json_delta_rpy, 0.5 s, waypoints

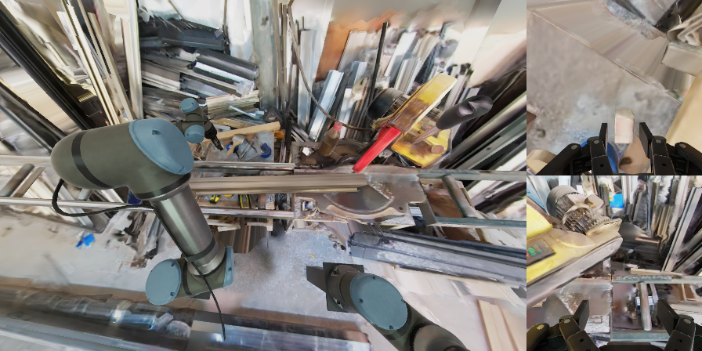R 378 -695 437, 49 -3 -87, 0 -100 4, 88. L 664 324 28, 7 -11 -99, 84 54 -1, 44. Camera 86 -14 777, 46 7 -89, 6 -100 -5

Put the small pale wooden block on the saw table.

{"left": {"position": {"x": 0.3, "y": 0.4, "z": -8.8}, "rotation": {"roll": 0.0, "pitch": -0.1, "yaw": -0.1}}}
